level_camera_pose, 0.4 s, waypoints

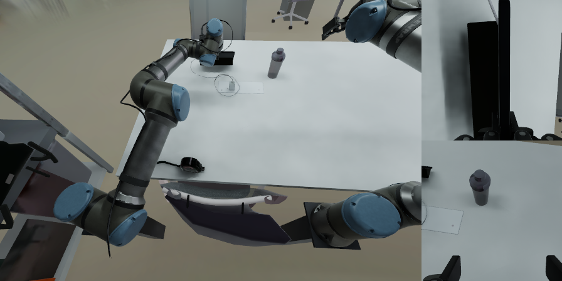R 463 357 691, -1 82 57, 100 -4 7, 88. L 25 631 1060, 3 77 64, 4 -64 77, 11. Camera 760, -2 84 54, 100 2 0
R616589423499582557600496507088 L506658515503577564504436577011

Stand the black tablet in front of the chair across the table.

L507661517503577564504436577000
